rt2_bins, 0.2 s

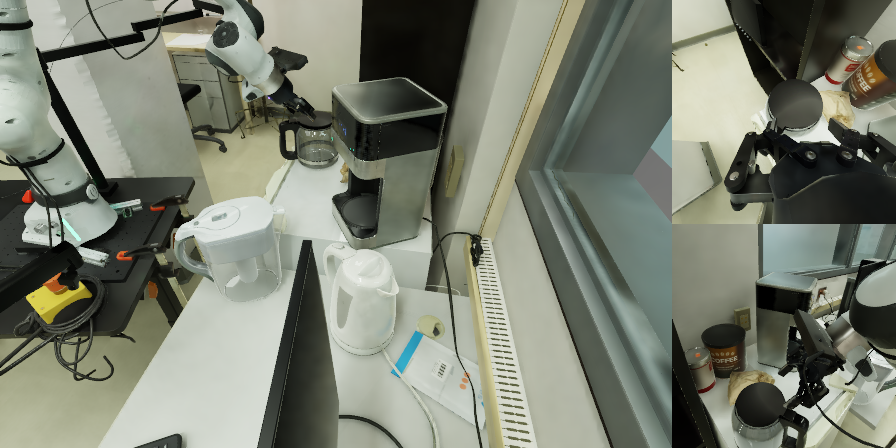R 583 318 187, 47 43 -77, 71 -70 4, 88. Camera 669 -717 645, 1 75 -66, 100 -1 0

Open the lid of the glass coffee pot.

0 128 128 125 128 128 128 1
